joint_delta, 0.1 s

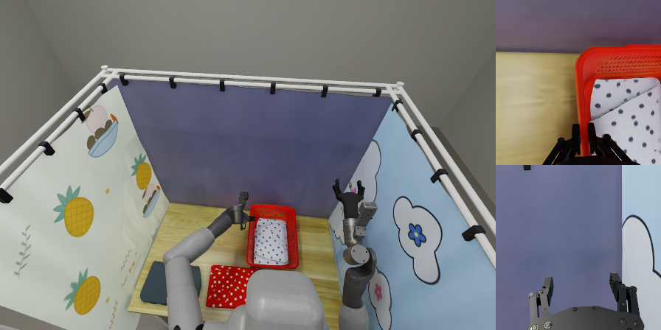R joints 14 12 4 -131 16 37 -7, 518 -256 586, 95 0 31, 0 -100 0, 72. L joints -66 25 83 -60 -121 33 35, 609 106 105, 44 -23 -87, 0 -97 26, 10. Camera -81 79 1283, 68 5 -73, 9 -100 2

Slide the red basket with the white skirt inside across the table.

L500500500499501500499490
